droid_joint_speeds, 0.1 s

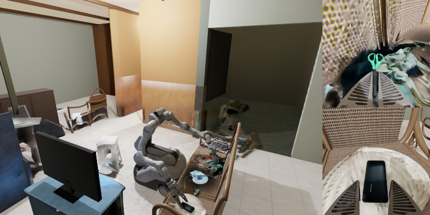R joints -65 -28 24 -105 28 -55 6, 520 -521 44, 69 -12 -71, -18 -98 0, 81. L joints 18 39 31 -49 -19 12 -47, 678 282 30, 55 -50 -67, -67 -74 0, 12. Camera 887 -1717 1359, -43 85 -30, 89 45 0

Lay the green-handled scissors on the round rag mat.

[-0.04, -0.02, 0.20, -0.38, 0.14, -0.40, -0.05, 0.30, 0.32, 0.35, -0.20, -1.10, -0.16, 0.74, 0.14, 0.96]
